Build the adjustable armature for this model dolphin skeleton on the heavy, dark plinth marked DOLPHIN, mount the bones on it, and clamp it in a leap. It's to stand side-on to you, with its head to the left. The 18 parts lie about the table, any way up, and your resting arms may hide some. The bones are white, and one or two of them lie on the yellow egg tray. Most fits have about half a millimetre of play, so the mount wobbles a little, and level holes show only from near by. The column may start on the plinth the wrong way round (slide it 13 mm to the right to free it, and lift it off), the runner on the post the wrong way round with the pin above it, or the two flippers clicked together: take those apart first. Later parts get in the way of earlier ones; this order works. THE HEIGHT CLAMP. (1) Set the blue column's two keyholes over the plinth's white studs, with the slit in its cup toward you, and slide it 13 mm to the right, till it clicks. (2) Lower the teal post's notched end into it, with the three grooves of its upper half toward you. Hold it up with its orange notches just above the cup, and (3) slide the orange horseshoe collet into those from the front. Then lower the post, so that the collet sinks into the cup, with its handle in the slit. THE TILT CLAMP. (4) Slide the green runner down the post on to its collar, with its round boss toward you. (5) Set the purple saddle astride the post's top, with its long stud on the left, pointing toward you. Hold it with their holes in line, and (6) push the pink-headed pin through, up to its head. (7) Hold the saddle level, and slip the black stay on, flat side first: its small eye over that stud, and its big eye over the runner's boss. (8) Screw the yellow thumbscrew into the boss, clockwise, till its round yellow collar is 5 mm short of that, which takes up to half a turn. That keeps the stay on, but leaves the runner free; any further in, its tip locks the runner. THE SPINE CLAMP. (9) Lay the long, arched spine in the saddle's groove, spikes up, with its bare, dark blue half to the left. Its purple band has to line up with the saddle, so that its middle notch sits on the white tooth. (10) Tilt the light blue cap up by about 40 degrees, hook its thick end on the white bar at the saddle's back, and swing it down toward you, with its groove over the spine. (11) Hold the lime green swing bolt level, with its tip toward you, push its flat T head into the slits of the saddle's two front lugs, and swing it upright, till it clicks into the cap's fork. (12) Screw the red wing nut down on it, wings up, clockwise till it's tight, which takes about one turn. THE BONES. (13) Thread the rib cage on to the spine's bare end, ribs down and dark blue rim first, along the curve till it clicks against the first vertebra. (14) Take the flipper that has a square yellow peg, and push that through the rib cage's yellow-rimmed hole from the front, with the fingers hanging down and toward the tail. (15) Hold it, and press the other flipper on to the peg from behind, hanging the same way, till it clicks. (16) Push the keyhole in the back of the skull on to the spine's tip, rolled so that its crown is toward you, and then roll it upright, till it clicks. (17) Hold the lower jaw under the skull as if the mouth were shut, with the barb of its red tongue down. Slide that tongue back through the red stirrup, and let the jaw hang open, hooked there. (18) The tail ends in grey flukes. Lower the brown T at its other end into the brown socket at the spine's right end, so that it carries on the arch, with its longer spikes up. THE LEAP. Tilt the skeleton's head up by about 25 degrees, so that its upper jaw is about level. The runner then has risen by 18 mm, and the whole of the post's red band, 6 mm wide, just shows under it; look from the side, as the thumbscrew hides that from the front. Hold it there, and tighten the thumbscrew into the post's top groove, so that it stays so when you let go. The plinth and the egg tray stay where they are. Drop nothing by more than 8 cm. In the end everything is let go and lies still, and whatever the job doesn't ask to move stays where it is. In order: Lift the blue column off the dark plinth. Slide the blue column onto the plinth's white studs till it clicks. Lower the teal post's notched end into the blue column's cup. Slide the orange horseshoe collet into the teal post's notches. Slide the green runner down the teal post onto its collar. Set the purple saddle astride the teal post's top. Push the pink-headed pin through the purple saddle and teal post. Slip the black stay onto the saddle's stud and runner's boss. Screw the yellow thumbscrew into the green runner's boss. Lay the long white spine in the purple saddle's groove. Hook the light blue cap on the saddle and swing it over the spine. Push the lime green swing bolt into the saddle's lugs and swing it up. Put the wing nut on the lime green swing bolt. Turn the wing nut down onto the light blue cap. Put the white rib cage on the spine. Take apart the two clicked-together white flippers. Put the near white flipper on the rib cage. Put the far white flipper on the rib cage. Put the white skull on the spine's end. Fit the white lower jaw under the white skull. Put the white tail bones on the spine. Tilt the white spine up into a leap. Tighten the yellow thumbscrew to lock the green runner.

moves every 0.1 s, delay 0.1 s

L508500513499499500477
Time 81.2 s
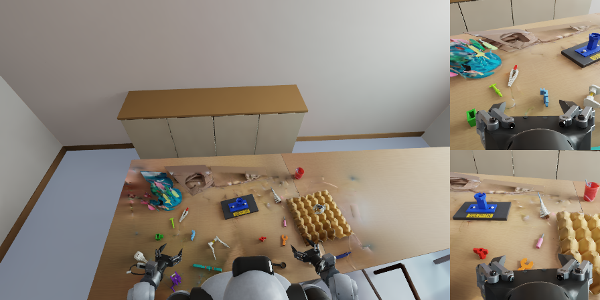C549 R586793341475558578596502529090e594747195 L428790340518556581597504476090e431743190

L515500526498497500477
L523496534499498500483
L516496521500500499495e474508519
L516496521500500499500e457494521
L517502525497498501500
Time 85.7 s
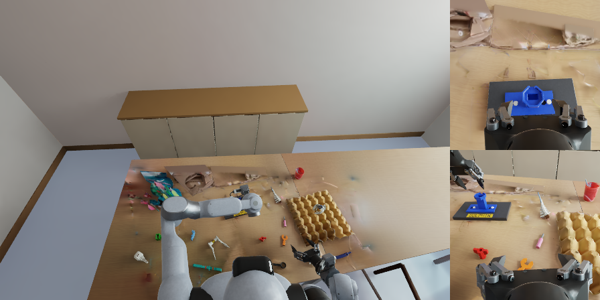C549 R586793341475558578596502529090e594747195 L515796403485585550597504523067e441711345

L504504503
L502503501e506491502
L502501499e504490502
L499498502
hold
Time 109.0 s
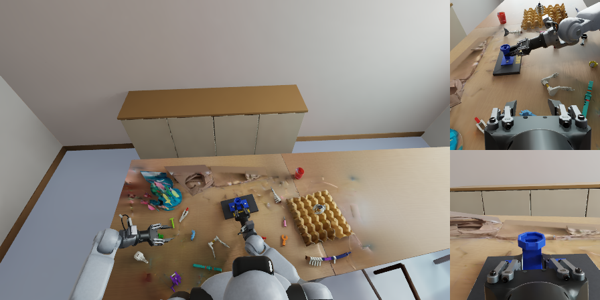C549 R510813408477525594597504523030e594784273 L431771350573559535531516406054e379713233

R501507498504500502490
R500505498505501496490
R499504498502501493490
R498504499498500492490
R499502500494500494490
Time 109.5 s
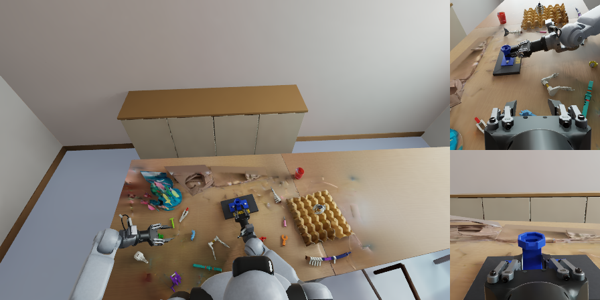C549 R510814408477520595597500523030e594784272 L431771350573559535531516406054e379713233

R499503501492500497490
R500503500493500501490
R501503500494500504490
R502503499497500507490
R502502499500500508490
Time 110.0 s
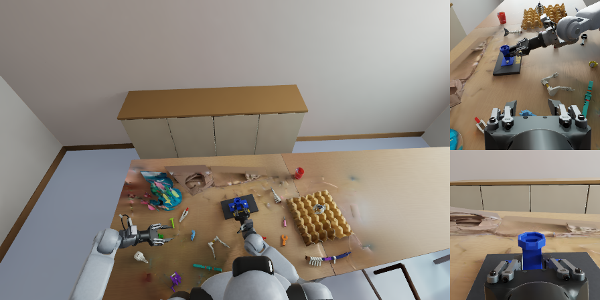C549 R510814408477529593597503523030e594784274 L431771350573559535531516406054e379713233

R502502498504500505490e505499497
R501503497506500503490e504499498
R500504498503500497490
R499504499499500493490
R499502500499500495490
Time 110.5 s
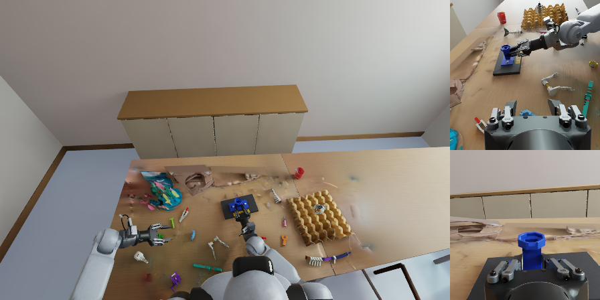C549 R510814408477524594597504523030e595784273 L431771350573559535531516406054e379713233

R499498500
R498498499
R499499499
hold
hold
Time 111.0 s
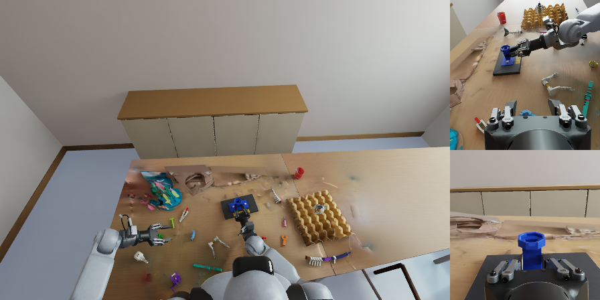C549 R510814408477525594597503523030e595784273 L431771350573559535531516406054e379713233

R499499500500500501514
R499499500500500501506
R499499500500500500505
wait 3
R502501500
R505501501501500500500
R506501501
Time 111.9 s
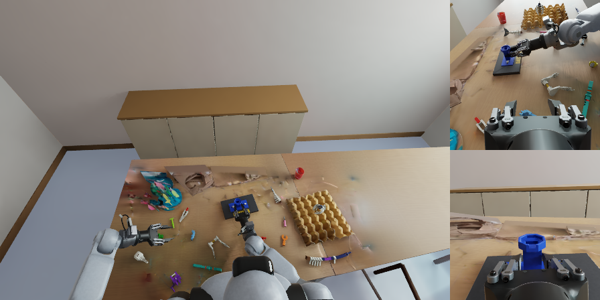C549 R510813408477524594597503523036e595784273 L431771350573559535531516406054e379713233

R506503501
R506503501
R507503502500501500500
R506503501
R503503500
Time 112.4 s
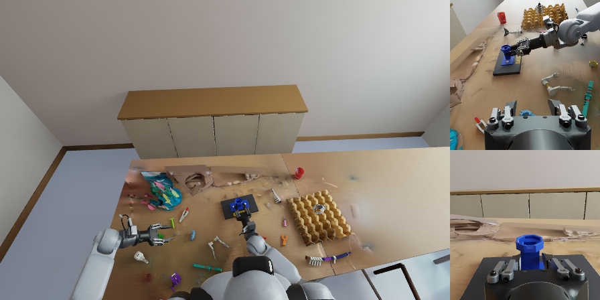C549 R512813409477523595597503523036e596783273 L431771350573559535531516406054e379713233

R503502500
R502502500
R502502500
R502502500
R502501500
R502501500
R502501500
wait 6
R503501501
R505501502
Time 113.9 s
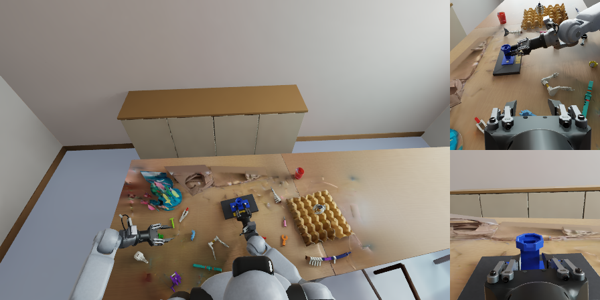C549 R513814409477523595597503522036e596783273 L431771350573559535531516406054e379713233

R505501502
R504500502500501499500
R506500503
R508500503500503499500
R508500503
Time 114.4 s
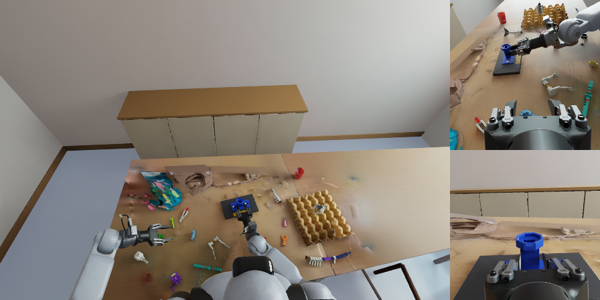C549 R514814409477523595597503523037e597783273 L431771350573559535531516406054e379713233

R508500503
R507500503
R507500503
R507500503
R507500503
R507500503
R507500503
R507500503
R505499499501501500500 L507511492499504502481
R502498494501500500500 L514522484497508505481
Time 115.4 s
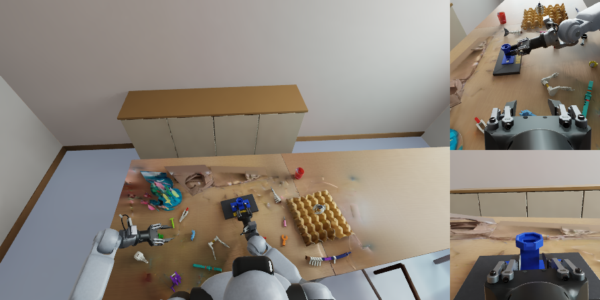C549 R514814409478523595598503522037e597783273 L431772349572560534530516406052e379712233

R499498490500499500500 L520528479496510506487
R498498493 L513516487498506504500
R500497490 L513516487498506504500
R501495485 L515522484497508505500
R502495482 L520527479496510506500e495486514
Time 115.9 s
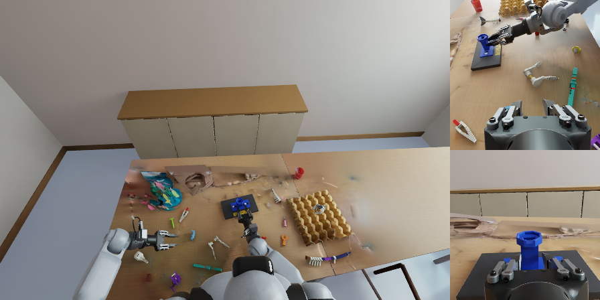C549 R515814405478524595597503522037e599783270 L438782342570568522517515403036e377710236

R500496489 L513517486498506504500e497489508
R503492488 L513516486498506504500
R509489485 L515522483497508505500
R512489482 L520526478496510506500
R505491489 L513516486497506504500
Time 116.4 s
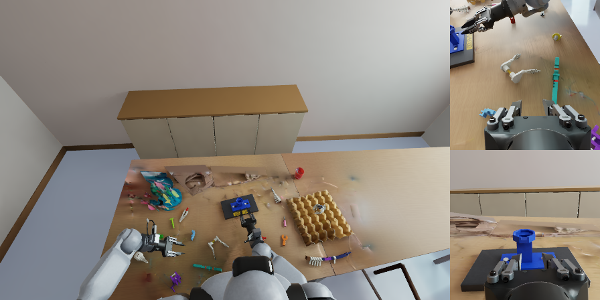C549 R520811398478524595598502522036e605780264 L445794334565575510502511401036e375705243

R510488489500498501500 L513516486497506503500
R519484486500497501500 L515523483497508505500
R525482483501497501500e526482478 L519527477496510506500
R512487489e512491484 L513516485498506504500
R513488488 L513517489498503502500
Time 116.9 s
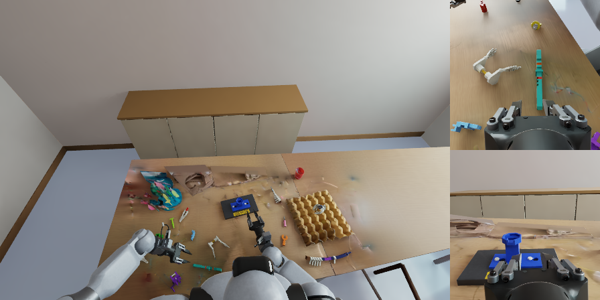C549 R529806391476524594597503524036e615773257 L452804326559581498488507401036e374702253

R519484485500498501500 L516525490498503502500
R525481482500497501500 L519530485497505503500
R524480483501497501500 L512518489498503502500
R524481482 L504506494
R524482482500497501500 L500501498
